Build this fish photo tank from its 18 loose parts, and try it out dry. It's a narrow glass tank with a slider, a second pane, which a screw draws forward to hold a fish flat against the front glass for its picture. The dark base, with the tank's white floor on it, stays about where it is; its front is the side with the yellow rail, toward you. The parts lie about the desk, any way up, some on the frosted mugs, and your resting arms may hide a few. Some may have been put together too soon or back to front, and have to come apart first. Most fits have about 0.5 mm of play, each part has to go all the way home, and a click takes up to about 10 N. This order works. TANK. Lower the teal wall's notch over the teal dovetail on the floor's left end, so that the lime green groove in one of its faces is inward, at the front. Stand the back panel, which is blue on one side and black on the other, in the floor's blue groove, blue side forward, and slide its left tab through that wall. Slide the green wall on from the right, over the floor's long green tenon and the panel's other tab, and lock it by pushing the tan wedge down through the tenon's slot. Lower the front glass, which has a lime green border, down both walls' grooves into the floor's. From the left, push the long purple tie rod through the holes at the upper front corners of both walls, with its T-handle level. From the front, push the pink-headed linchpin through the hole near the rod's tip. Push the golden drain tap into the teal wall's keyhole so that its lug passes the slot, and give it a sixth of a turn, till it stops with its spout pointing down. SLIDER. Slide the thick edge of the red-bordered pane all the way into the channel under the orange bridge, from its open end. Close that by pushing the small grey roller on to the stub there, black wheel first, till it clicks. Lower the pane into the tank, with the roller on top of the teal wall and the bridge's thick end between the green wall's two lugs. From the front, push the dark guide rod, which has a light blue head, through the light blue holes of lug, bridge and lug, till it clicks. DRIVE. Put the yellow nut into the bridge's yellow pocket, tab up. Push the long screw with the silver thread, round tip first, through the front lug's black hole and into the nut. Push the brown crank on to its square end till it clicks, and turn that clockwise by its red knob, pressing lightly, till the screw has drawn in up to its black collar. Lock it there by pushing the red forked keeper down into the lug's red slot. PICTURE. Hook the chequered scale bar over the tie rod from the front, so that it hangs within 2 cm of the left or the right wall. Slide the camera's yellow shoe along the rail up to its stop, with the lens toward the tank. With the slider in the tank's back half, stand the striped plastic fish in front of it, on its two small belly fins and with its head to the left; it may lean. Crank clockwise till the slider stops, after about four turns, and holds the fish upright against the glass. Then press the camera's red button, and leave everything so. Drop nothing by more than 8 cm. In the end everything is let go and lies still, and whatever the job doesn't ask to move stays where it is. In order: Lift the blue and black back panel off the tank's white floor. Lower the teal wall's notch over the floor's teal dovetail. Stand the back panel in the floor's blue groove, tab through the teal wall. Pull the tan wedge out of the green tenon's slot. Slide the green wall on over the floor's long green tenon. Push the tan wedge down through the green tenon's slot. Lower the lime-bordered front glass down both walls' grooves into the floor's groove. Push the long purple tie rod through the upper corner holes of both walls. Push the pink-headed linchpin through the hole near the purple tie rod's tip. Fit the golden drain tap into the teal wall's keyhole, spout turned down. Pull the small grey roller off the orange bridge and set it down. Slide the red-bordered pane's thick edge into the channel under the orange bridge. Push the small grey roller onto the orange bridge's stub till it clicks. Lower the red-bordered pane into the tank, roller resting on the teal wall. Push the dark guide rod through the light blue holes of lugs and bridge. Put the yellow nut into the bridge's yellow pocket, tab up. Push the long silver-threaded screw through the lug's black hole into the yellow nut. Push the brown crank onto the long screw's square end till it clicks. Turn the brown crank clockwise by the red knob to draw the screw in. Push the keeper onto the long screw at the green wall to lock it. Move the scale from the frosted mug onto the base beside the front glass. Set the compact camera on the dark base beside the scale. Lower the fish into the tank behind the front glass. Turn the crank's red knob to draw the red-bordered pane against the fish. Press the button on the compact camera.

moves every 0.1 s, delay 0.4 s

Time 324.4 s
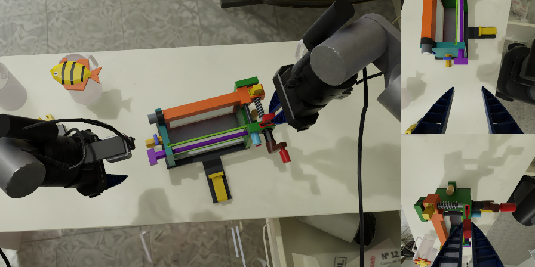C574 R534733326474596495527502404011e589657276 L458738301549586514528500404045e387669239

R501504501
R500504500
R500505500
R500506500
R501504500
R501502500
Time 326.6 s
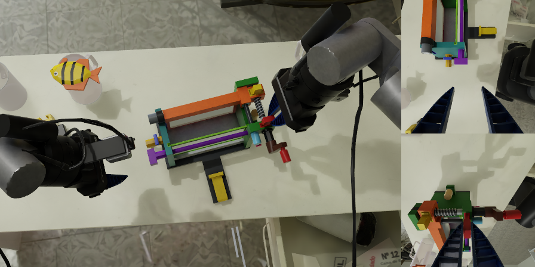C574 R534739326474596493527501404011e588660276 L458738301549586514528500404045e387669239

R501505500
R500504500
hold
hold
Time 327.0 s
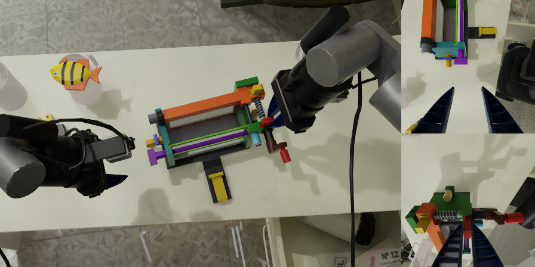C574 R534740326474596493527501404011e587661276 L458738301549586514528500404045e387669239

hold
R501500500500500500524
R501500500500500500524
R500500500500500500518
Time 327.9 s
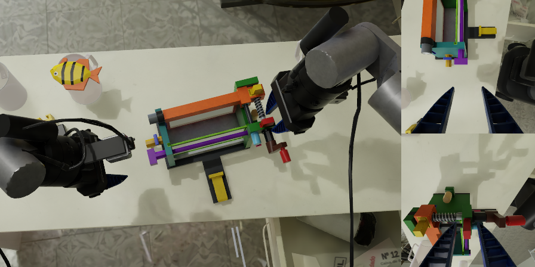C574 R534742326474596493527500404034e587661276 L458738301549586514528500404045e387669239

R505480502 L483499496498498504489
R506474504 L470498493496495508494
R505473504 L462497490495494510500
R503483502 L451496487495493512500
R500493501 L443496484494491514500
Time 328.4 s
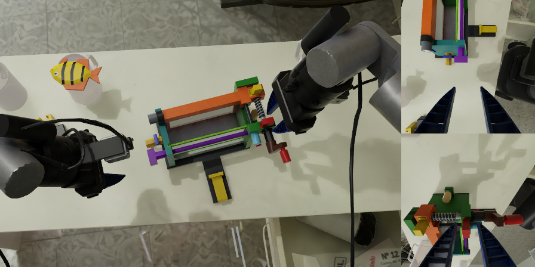C574 R535740326475596493527500404034e588660276 L456738301547587514528500404038e386668238

L440497483494490513500
L440496483495490512500
L438498484496490511500
L438499485496491510500e503467489
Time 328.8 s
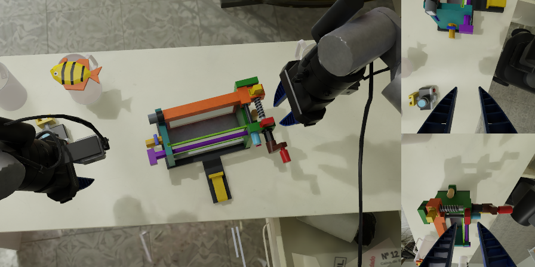C574 R537732327474596494527501404034e589656276 L439737297532594512538499407035e384658234

L438501484496491508500e506468494
L439502485496490507500
L438502484496490507500
L444503485498492505500
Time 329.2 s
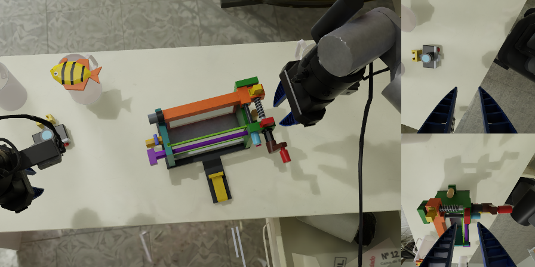C574 R537732327474596493527501404034e589656276 L414736291514599509550501414035e383642229

L450504486498493504500e505488503
L456503487498493503500
L465502490499494503500
L472502492499495503500
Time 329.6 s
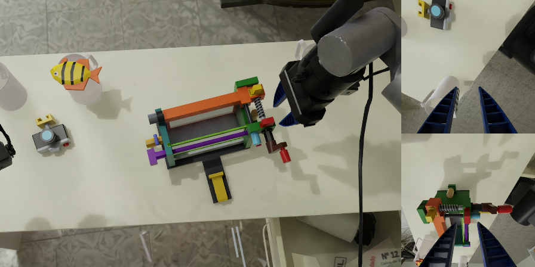C574 R537732327474596493527500404034e589656276 L389737287504600506560502420035e385632228

L481502494499497501500
L489502496
L496503497
L500503498
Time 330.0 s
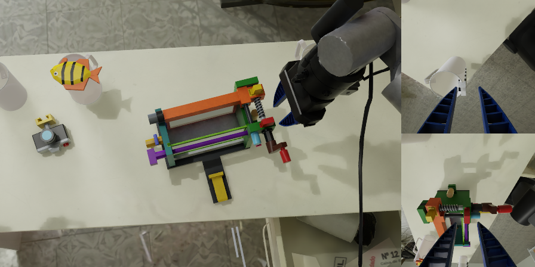C574 R537732327474596493527500404034e589656276 L373738283499600505567504426035e386630228

L502503499
L502503499
L502503499
L501502500
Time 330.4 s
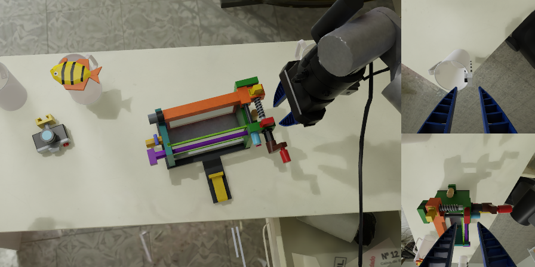C574 R537732327474596493527500404034e589656276 L368737282498600504568504427035e386630228

hold
hold
hold
hold
L501506500501501501500
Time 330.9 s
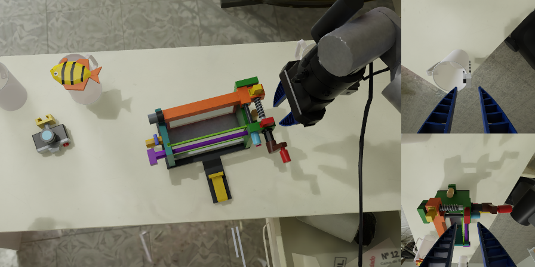C574 R537732327474596493527500404034e589656276 L368738282499600504568504427035e386631228

L501512499
L502518498
L501520500
L501515502
L501510502
L501505502
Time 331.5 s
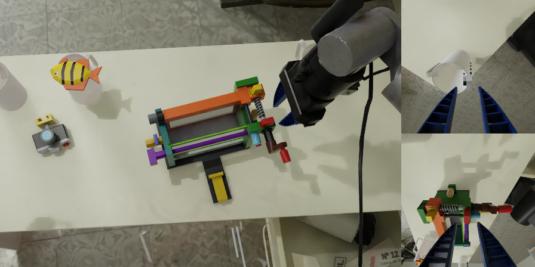C574 R537732327474596493527500404034e589656276 L368741282497600505568505427035e385633227

L501503501
L500501501500500500465
L500501500500500500465
L500500500500500500480
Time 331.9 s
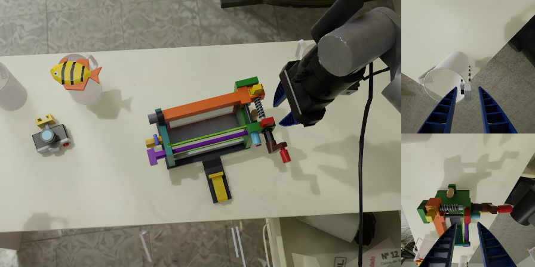C574 R537732327474596493527500404034e589656276 L368747282498600505568505427035e383641226

L500500500500500500491
L500500500500500500491
L500500500500500500491
L500493500
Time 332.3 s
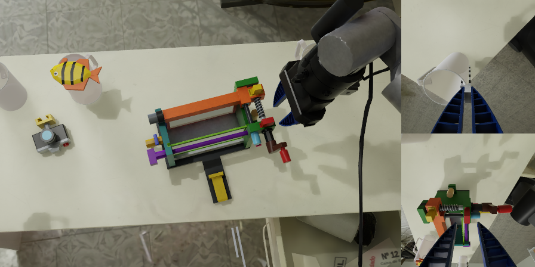C574 R537732327474596493527500404034e589656276 L368748282498600505568505426010e383641226

L500485500
L500481498
L501481496
L503484491
L505486489
L503492492
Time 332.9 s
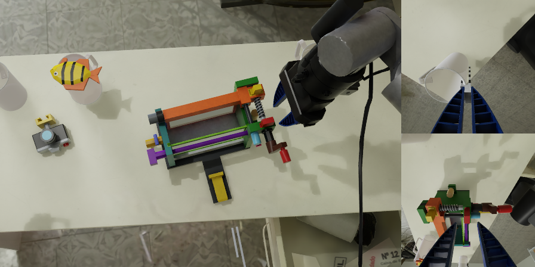C574 R537732327474596493527500404034e589656276 L369745282499600505568504427010e384637226

L499496497
L498498500
L498497500
L498497500
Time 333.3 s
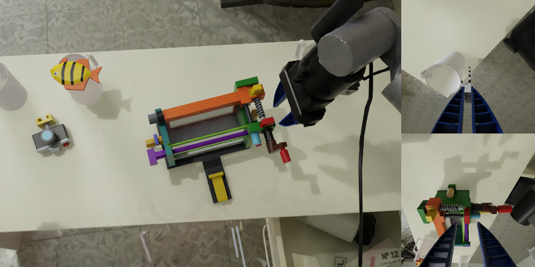C574 R537732327474596493527500404034e589656276 L371739279499600505568504427010e388626229

L499498501
hold
hold
hold
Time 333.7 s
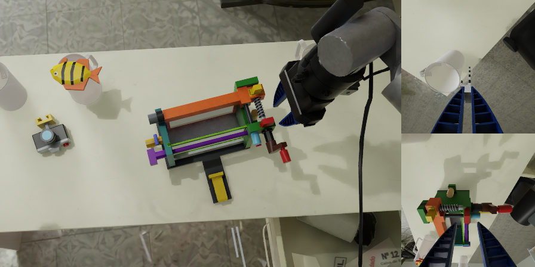C574 R537732327474596493527500404034e589656276 L371739278498600505568505427010e389625229

hold
L508502503499501499491
L516504507499503497491
L533508512499504493491
L543510513498505492491
L556508517500507493491
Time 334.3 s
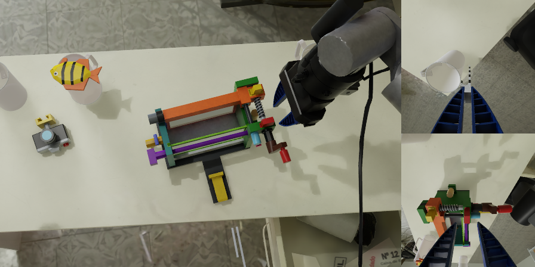C574 R537732327474596493527500404034e589656276 L371738279498600504567505426010e388626229

L565506519501507493491
L569504520501508494491
L569504520501508495491
L569503518501508497491
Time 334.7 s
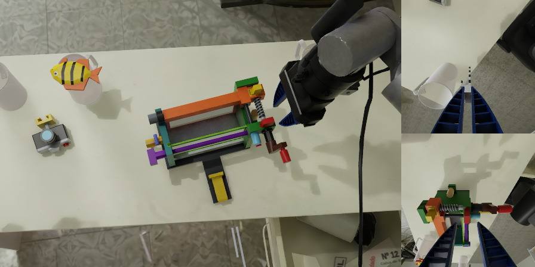C574 R537732327474596493527500404034e589656276 L381740281503600500564498423010e385634228

L569503518501508498491
L569504517501509498491
L569504517500509498491
L570503516499509499491
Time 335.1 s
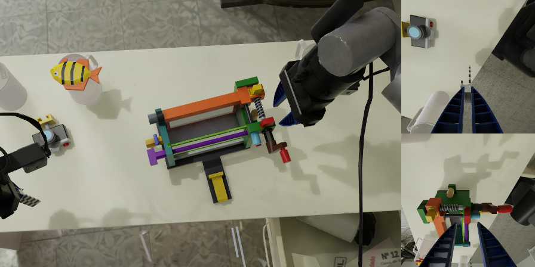C574 R537732327474596493527500404034e589656276 L410742288509600499555494417010e383655231

L570503516500509499491
L569503516500508500491
L568504514499508501491
L568504513500509501491
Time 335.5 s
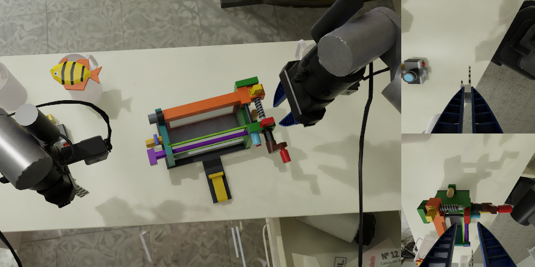C574 R537732327474596493527500404034e589656276 L436744293509600498547494412010e390670245

L566504513501508501491e548501540
L557504515501507502491e545494535
L547504517502507503491
L536504517503506503491
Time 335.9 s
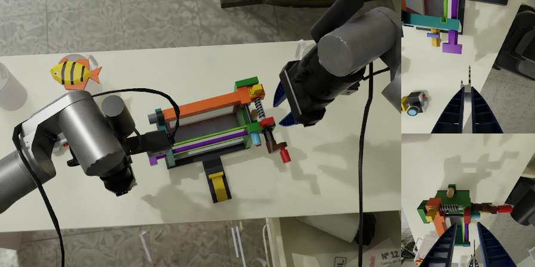C574 R537732327474596493527500404034e589656276 L463745298507600497537494407010e407680262

L528504517503505502491
L518503513502504501491e519488512
L513502509501503501491e512486510
L505500505
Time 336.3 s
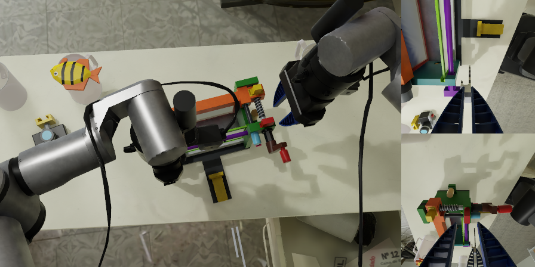C574 R537732327474596493527500404034e589656276 L482747304504600498530497405010e424680274

L504500500
L505501497
L505501497
L505501497
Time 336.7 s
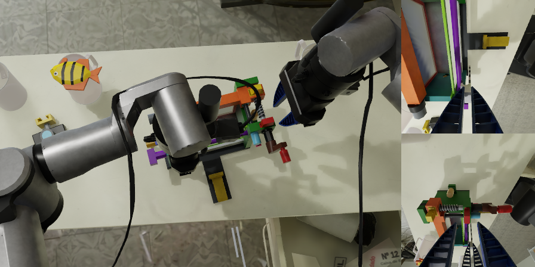C574 R537732327474596493527500404034e589656276 L489748310501600502526502403010e432676278

L505501497
L504501498
L502500499
hold
hold
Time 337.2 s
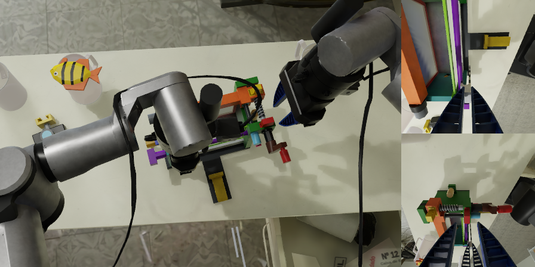C574 R537732327474596493527500404034e589656276 L489748310500600502526502403010e433676279

hold
L499501503
L498501505
L498501505
L498501505500499499491
L498501505
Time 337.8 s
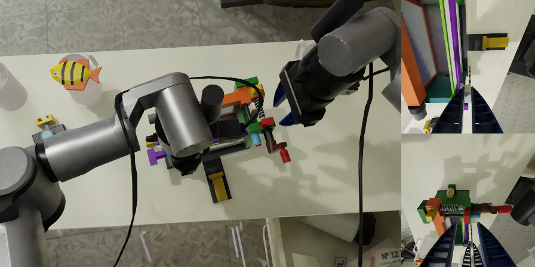C574 R537732327474596493527500404034e589656276 L490748310501600502525501403010e433676279

L497501505e498492502
L497501504e498491502
L493501505
L494503503
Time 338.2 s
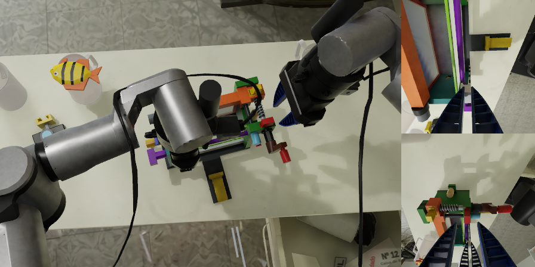C574 R537732327474596493527500404034e589656276 L489749312501600502525501403010e433676279

L494504502
L495503502
L495503502
L495505502
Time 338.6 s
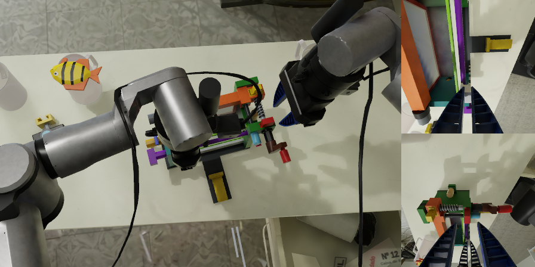C574 R537732327474596493527500404034e589656276 L490749312502600501524501403010e434674279

L495505502
L496505501
L497504500501500501491
L498504500502500501491
